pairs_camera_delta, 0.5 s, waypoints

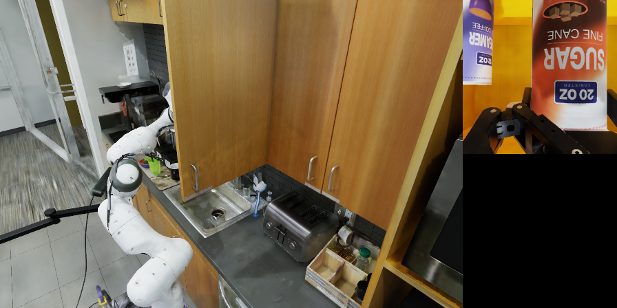R -3 -241 1355, 79 10 60, -53 -39 75, 76. Camera 1096, 0 -89 -46

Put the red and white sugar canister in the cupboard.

position x=+71 y=-17 z=+23 rotation rx=+0.6 ry=-3.2 rz=-1.8 grip=-40
